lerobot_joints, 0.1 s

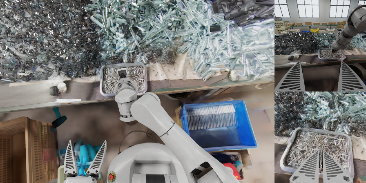R joints -2 15 -44 -53 66 -50 -54, 648 165 38, 55 14 -83, 23 -97 -1, 9. L joints 127 -4 -9 -164 -5 18 -5, 340 274 185, 93 4 -36, 4 -100 -1, 119. Camera 360 75 796, 30 3 -95, 3 -100 -2
{"right_j1.pos": -2.2, "right_j2.pos": 15.0, "right_j3.pos": -44.3, "right_j4.pos": -52.9, "right_j5.pos": 65.7, "right_j6.pos": -50.4, "right_j7.pos": -54.0, "right_grip.pos": 7, "left_j1.pos": 127.2, "left_j2.pos": -4.2, "left_j3.pos": -8.5, "left_j4.pos": -163.7, "left_j5.pos": -4.9, "left_j6.pos": 17.6, "left_j7.pos": -5.0, "left_grip.pos": 99}

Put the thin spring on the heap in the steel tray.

{"right_j1.pos": -1.6, "right_j2.pos": 16.3, "right_j3.pos": -45.3, "right_j4.pos": -50.3, "right_j5.pos": 64.8, "right_j6.pos": -48.7, "right_j7.pos": -52.8, "right_grip.pos": 4, "left_j1.pos": 127.2, "left_j2.pos": -4.2, "left_j3.pos": -8.5, "left_j4.pos": -163.7, "left_j5.pos": -4.9, "left_j6.pos": 17.6, "left_j7.pos": -5.0, "left_grip.pos": 99}
